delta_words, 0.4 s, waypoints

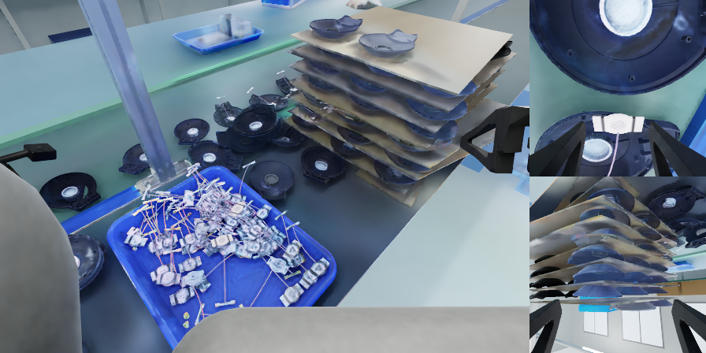R 302 204 261, -5 63 77, -100 -4 -3, 89. L -513 441 341, 0 100 -1, 80 0 -60, 51. Base. Camera 466, 0 72 70, 100 0 0

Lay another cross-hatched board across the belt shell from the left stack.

L right 2 away 2 tipaway 0 open 2 B500500500
